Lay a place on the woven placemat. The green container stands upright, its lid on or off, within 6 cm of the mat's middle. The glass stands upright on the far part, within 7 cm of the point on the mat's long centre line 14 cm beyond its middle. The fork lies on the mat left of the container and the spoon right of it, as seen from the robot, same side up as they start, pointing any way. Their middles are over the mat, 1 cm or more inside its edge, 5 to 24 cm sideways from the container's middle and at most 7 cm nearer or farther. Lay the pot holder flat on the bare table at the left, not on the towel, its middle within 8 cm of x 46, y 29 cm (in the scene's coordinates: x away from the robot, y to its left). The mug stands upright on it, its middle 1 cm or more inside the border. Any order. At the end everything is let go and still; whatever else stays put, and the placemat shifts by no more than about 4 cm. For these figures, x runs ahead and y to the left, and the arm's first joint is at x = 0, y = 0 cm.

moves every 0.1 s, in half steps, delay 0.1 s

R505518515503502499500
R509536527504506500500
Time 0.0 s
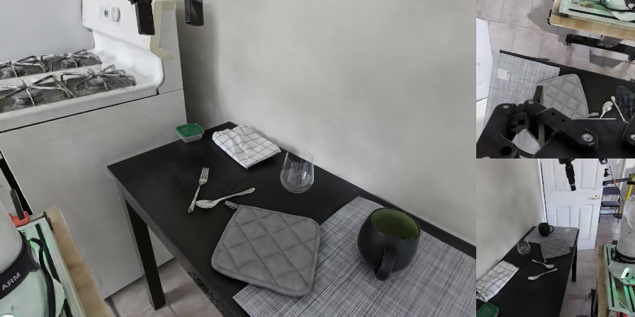C532 R480517345503595470421521558083e382461296

R514558545507508500489
R519574560507512500489
R519580567510512499492
R520584570510514499494
R519582571510514499493
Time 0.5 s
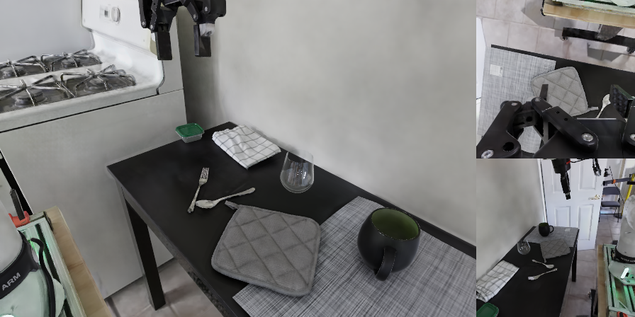C532 R483529353503596473424520562071e386459299

R518580568510514499495
R518580568510514499493
R518580568512514500494
R518580568512514500495
R518580568512516500493
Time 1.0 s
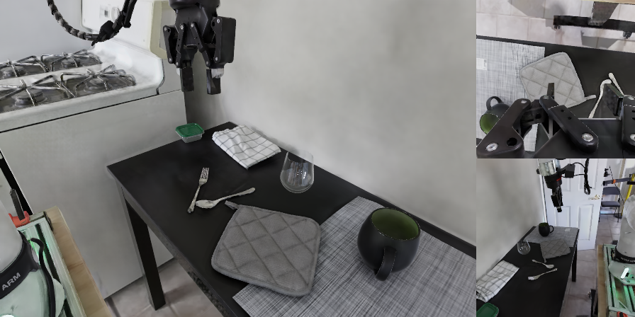C532 R487544364502598478429517568059e393456305

R518580568511516502493
R518580568509516501495
R519580571509514501493
R519582571510514499493
R517580570512514500500
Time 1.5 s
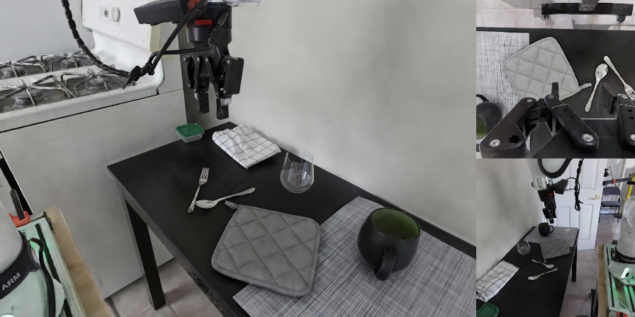C532 R490558375501599483434514574044e402454312

R518582568512514500485
R518582568511516502485
R519582567511516502488
R517584566511516502500
R519584567509514501500
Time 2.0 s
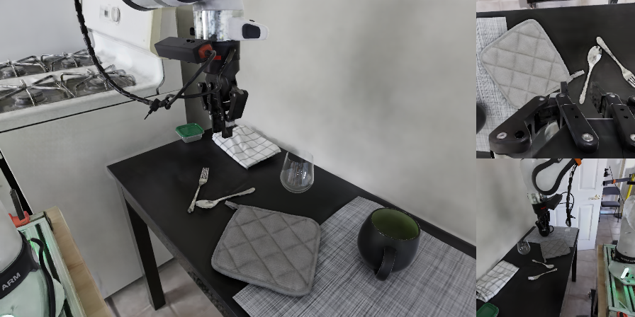C532 R493573386500599489439509579029e413454321

R519584567509514501500
R518586564509514501500
R520588562511516502500
R520586558511516502500
R518562547509512501500
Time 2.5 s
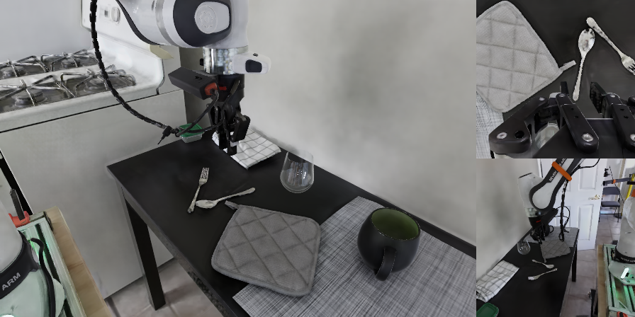C532 R496588394500600494445505583029e423456330

R516556539507512500500
R512550534507510500500
R509546530507510500500
R508544529506508502500
R507538526506508502500
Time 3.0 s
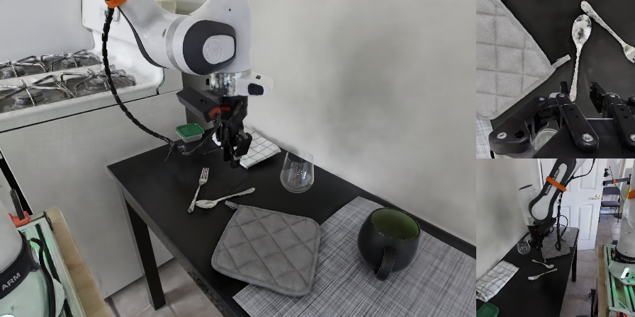C532 R497598398500600497449503586029e431459335

R507532523504508500500
R507526523504508500500
R506522520504506500500
R505520518504506500500
R505520518504506500500
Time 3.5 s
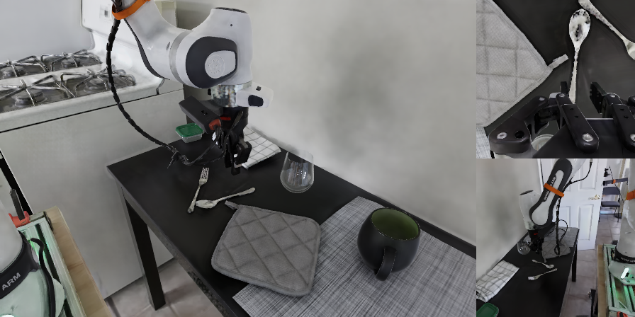C532 R497603399500600498450502587029e434460338

R505520515504506500500
R505514515504506500500
R506510513504506500500
R504504512
R504502512
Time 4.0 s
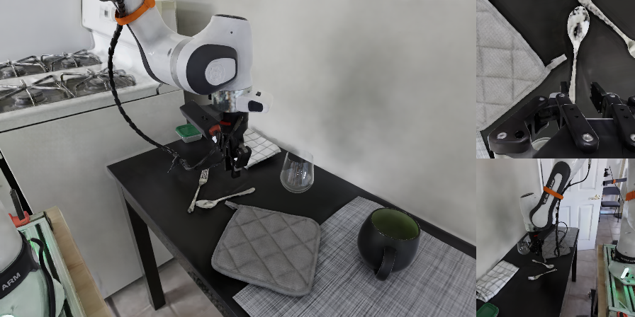C532 R497605400500600499451501587029e436461339

R505502510
R505502510
R504502509
R503502507
R501502506
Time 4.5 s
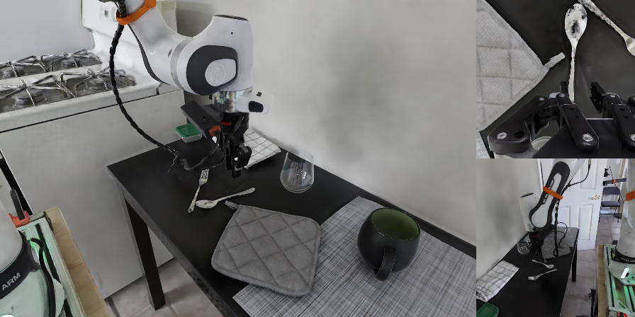C532 R498605401500600500453500588029e436461340

hold
hold
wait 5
R500516500
R500536500500498500500
R498560499
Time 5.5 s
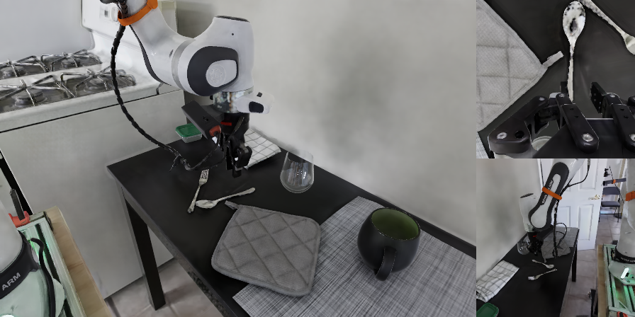C532 R498607401500600500453500588029e438463341

R498578499497496501500
R499584497
R502582497498494499500
R507568497498494499500
R510554495497494498500
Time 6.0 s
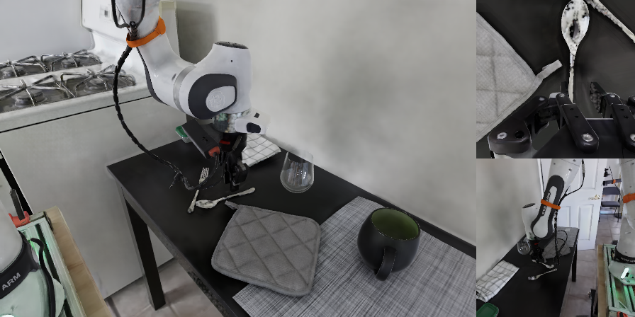C532 R496620402499600501453498588029e444467346

R512538496498494496500
R515528495498494496500
R512516496498496496500
R510508495498496496500
R510504495498496496500
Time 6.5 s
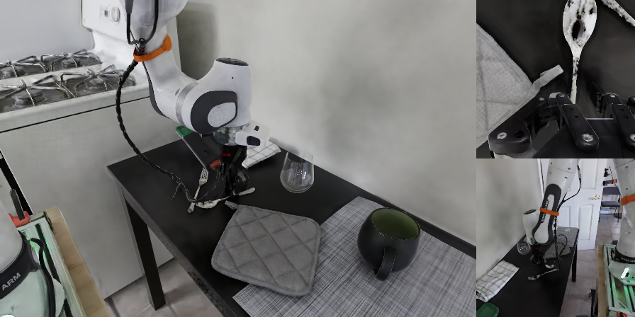C532 R497626402498600501452498588029e448471349

R510500492498496496500
R510500492497496498470
R508500491497496498470
R507500493497496498473
R503500495498498499483
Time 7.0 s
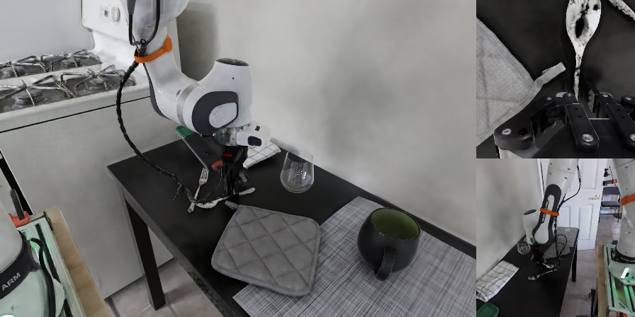C532 R498626401500600500451499587008e448471350

R501500498498498499492
R498500499500500500492
R498492499500500500492
R498484499
R498460499
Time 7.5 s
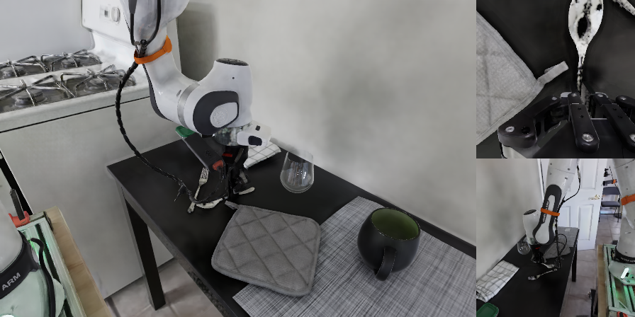C532 R498626401500600500450500587007e447471349

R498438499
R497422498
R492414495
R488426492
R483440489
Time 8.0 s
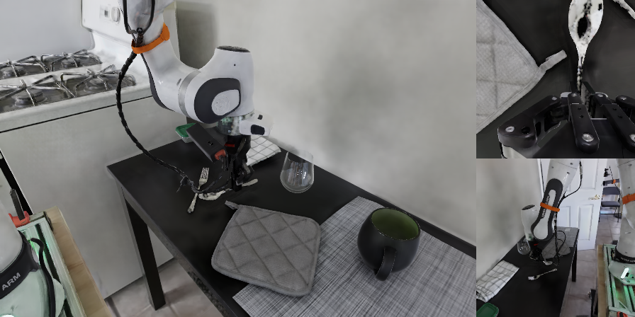C532 R500617403502600501450501587001e444468347

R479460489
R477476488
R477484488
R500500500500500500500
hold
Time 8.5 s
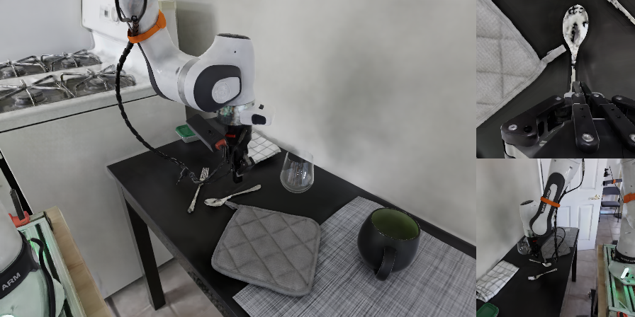C532 R501614403502600500450501587000e442466345

hold
hold
R492514495499498502528
R483528489500496504528
R483542489500496504525
R485546490500494504516
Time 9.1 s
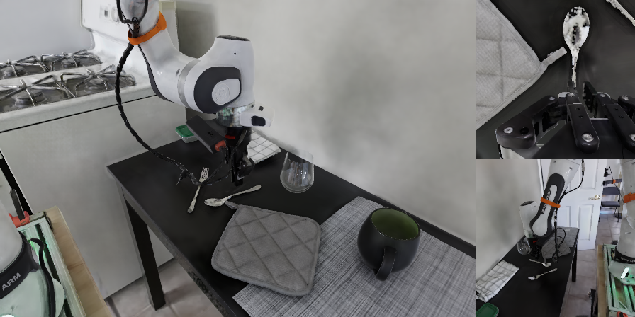C532 R500616402501600499450501587020e443466346

R490544494501494503507
R493534496502494501500
R497526498
R500520500
R501520498
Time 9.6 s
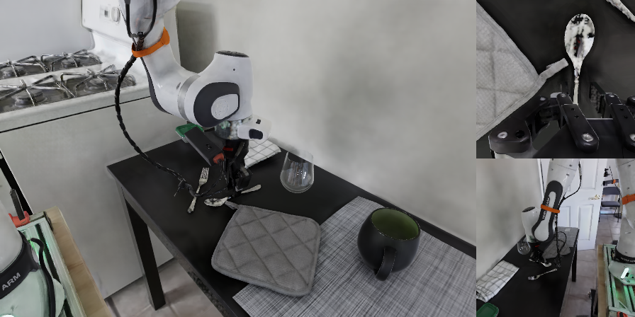C532 R498623401500600499449501586028e446469348

R503516499
R503516499
R503518499
R504514500
R504510500
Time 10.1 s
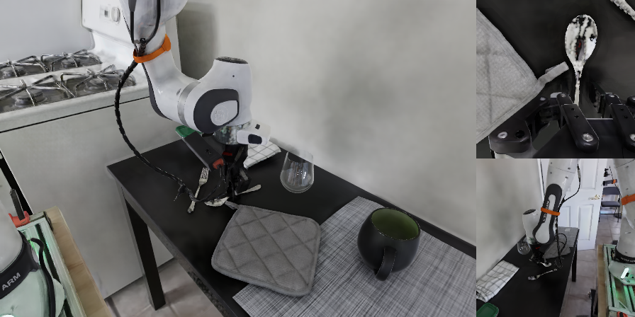C532 R498626401500600499449501586028e447471349

R504504500
R504500500
R504500500
hold
hold
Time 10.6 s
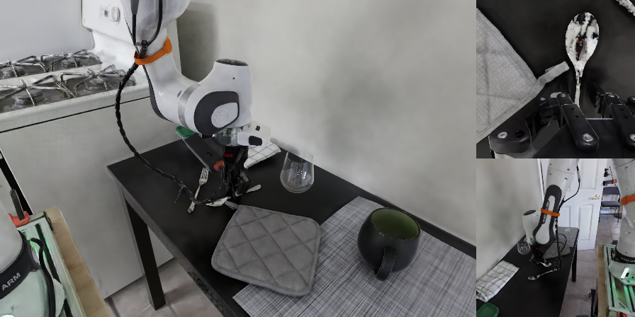C532 R498626401500600499448501586028e448471350

hold
hold
hold
hold
R500500500502500501472
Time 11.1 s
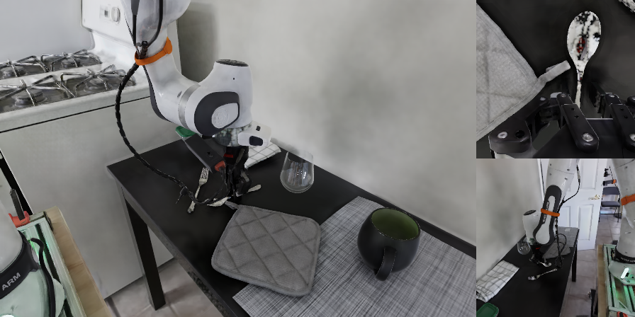C532 R498626401500600500448501585028e448471350

R500500500502500501472
R498500499501502503475
R497502498501502503485
R496502500501502503493
R494502501499500502494
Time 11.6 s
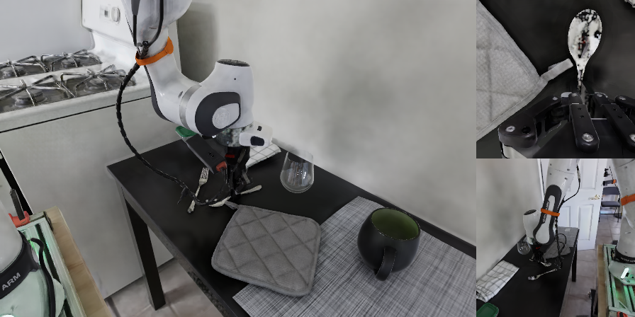C532 R499626401501600500448500585006e448471350

R493502500499500502494
R493502500
R493502500
R494502501
R494502501
R496492500
R496482500
R497460498
R497438498
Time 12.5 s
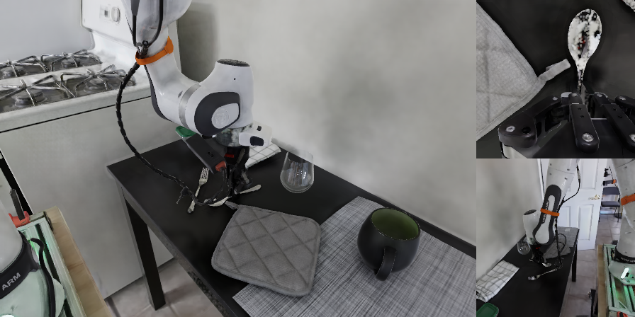C532 R498626401500600500448500585006e448470349

R499420497
R505410496
R504418493
R504432490
R500452488
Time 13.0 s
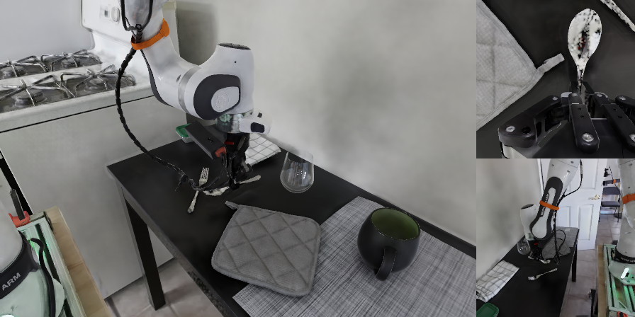C532 R498617403499600500448500585006e444467346

R499466487
R497474486
R497478486
R499476487
R499476487
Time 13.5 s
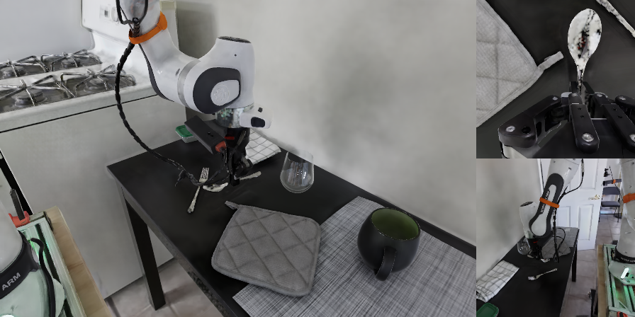C532 R498615403499600500447500585006e442466345

R500478488
R499482490
R499488494
R498496496
hold
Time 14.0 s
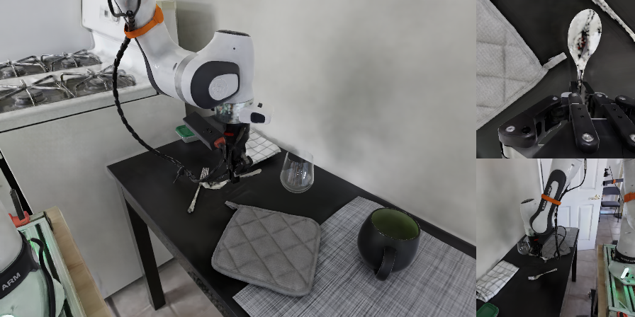C532 R498612401500600500448500585006e440464343

R501506503
R502506504
R503506502
R503506502
R503506502
R503504502
R502504504
R502504504
R506480502
R507454500
R515420491500498500494
R523388479
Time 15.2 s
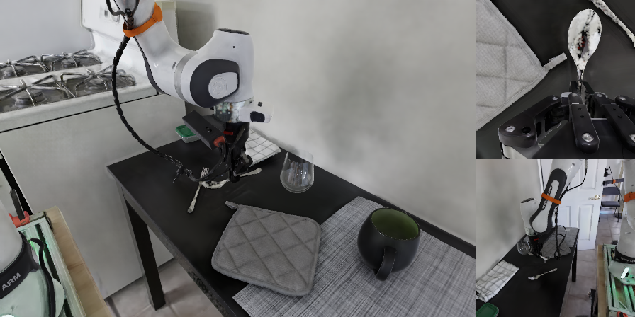C532 R499610401500600499447500585006e438463341

R530382464500496500493
R535388453
R542412441
R548432433502498501494
R550448432
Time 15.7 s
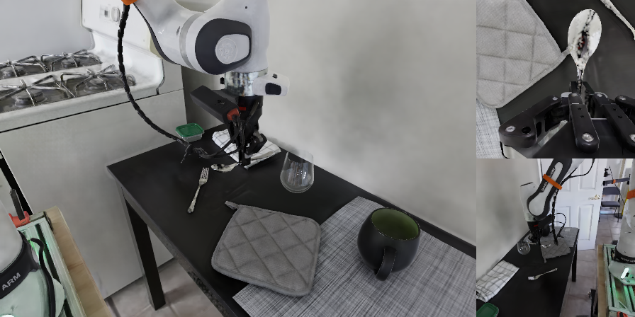C532 R507593393500600499446501584006e432459334

R556462431502496501493
R557470432
R556476434
R559480433
R562484433502496501494
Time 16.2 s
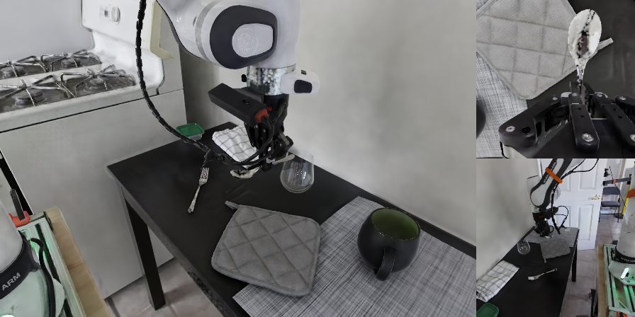C532 R518589379501600500444501583006e432458330

R563488436
R564494437
R567498436
R568500439501498503494
R570500438501496503494
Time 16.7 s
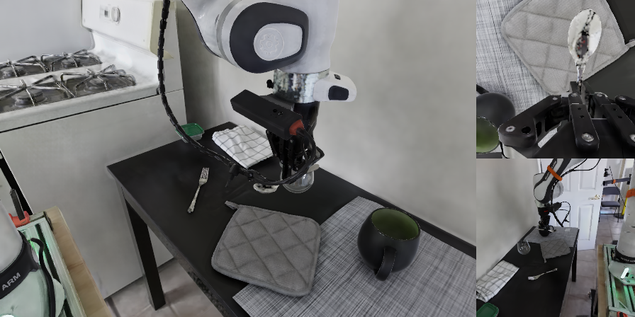C532 R529587366501600500443500582006e435459328

R573500438
R572500439
R573500438499498502494
R574500436
R573500438499496502494
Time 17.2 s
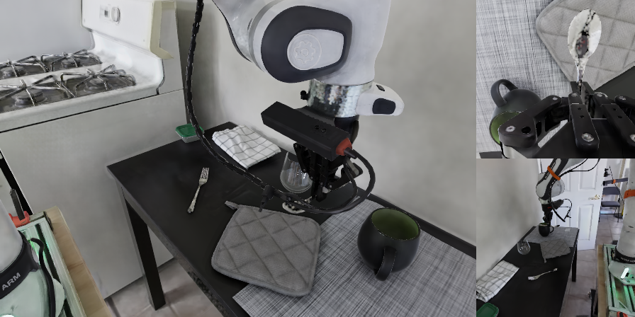C532 R541587353501600500441501581006e441461327

R573500438
R574500436
R573500438501496503494
R577500435
R580500435
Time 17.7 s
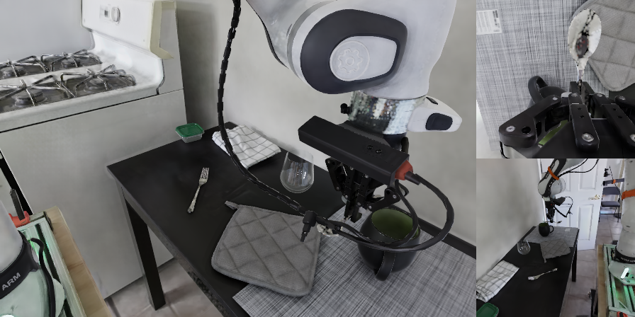C532 R552588340501600500440501580006e448464326

R579500436
R579502436501498503494
R579506436501496503494
R578508438
R579518436
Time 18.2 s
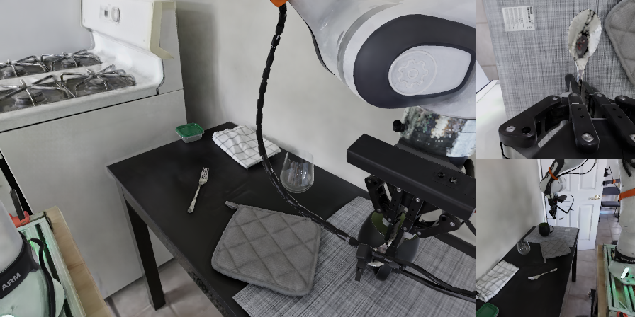C532 R563588328500600500439500579006e456469324

R578528438500496500494
R576534440
R571550445
R566560452
R560566458500496500494
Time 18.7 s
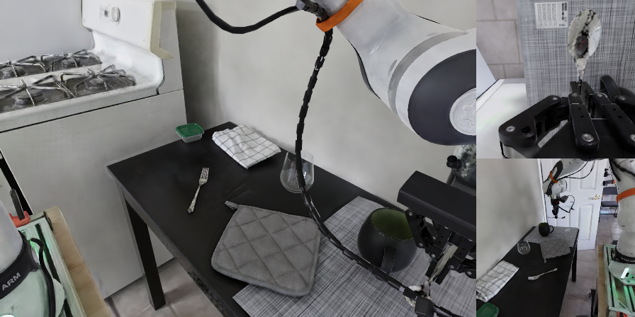C532 R574595315500600500437500578006e466477321

R555576466
R549584475
R548586481
R544584490500496496494
R539576494500496496494
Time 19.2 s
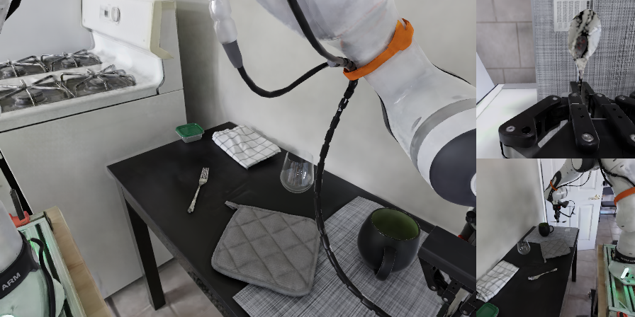C532 R578610309497600500436498577006e475487320

R536560499502498494494
R532548502500498493494
R529538502500500493494
R528526501500500493494
R527522503500500493494
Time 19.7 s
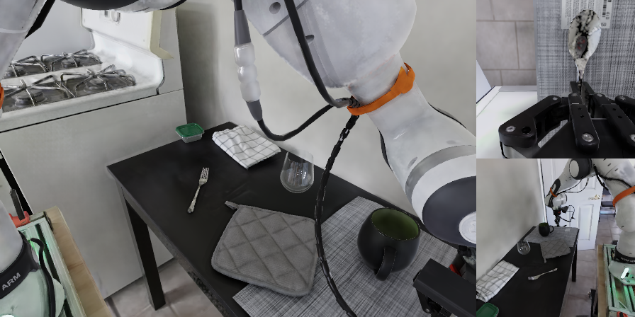C532 R579620309497600500435498576006e479493319

R525518502500500493494
R525518502500500493494
R523514501502500494494
R523514501502500494494
R523516501500500493494
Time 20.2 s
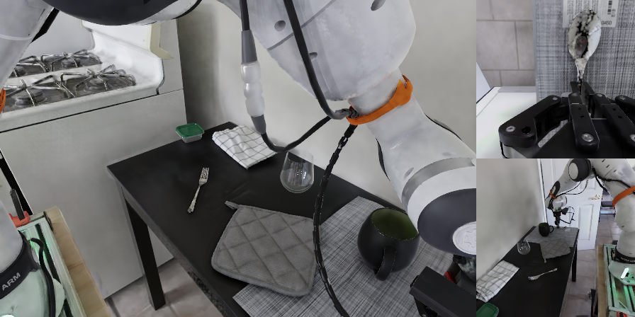C532 R579624309497600500435498576006e481496319

R523514501500500493494
R525510502500500493494
R524506503500500493494
R525502502500500493518
R522502502500500493518
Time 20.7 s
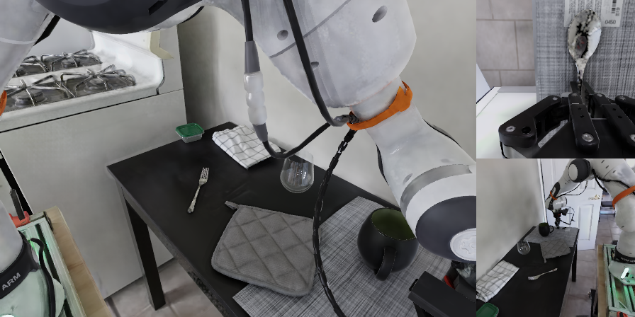C532 R580625309497600500435498576006e481497319

R522500502500500493517
R518502502500500496508
R512502500
R507502500
hold
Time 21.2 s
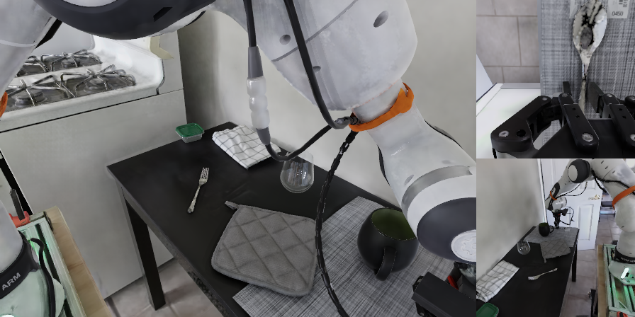C532 R582626309500600500435500576024e482498319

hold
hold
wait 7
R497474501500500500506
R497450501500500500506
R479432508500496500500
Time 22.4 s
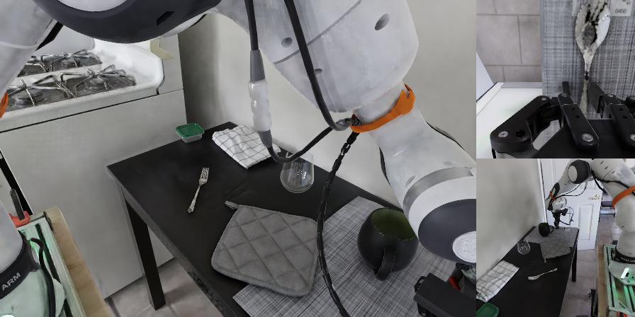C532 R583625309501600500435500576030e481496319

R455418514499492502500
R420426525500490504500
R392440535498488506500
R378454538498488506500
R373466540497486505500
